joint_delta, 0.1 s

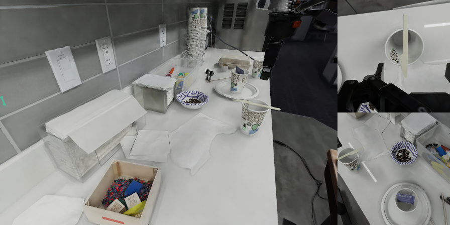R joints -13 -24 2 -138 1 116 -12, 417 -77 222, 1 0 -100, 0 100 0, 89. Camera 402 504 413, 45 -71 -54, -85 -53 -1

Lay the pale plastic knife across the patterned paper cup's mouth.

R500505498504499498498500
